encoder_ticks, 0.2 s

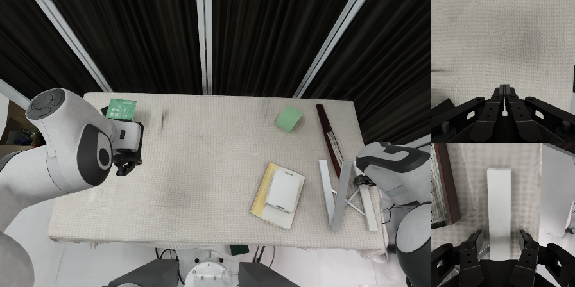R joints -16 27 -19 -130 19 154 -97, 427 -567 22, 0 0 -100, 4 -100 0, 50. L joints 25 -16 -25 -148 -21 132 58, 423 227 204, 0 -16 -99, -100 -4 0, 1. Camera 234 -2 863, 36 0 -93, 4 -100 2
1865,2350,1836,569,2264,3802,941,50,2335,1867,1764,366,1808,3546,2708,1

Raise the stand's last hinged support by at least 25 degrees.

1879,2364,1835,614,2253,3771,970,50,2335,1867,1764,366,1808,3546,2708,0
